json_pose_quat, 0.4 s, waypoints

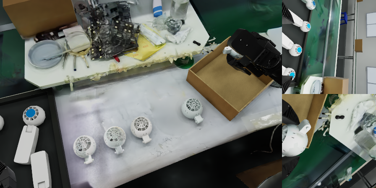R 357 -500 121, 67 -42 -61, 4 -80 60, 60. L 474 230 230, 95 -14 -27, -15 -99 -2, 94. Camera 173 49 730, 37 -32 -88, -65 -76 0
{"right": {"position": [0.357, -0.500, 0.121], "rotation": [0.289, 0.886, 0.133, 0.337], "gripper": 0.060}, "left": {"position": [0.474, 0.230, 0.230], "rotation": [0.038, 0.794, -0.065, 0.604], "gripper": 0.094}}

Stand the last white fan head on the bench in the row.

{"right": {"position": [0.358, -0.500, 0.124], "rotation": [0.292, 0.884, 0.132, 0.342], "gripper": 0.052}}
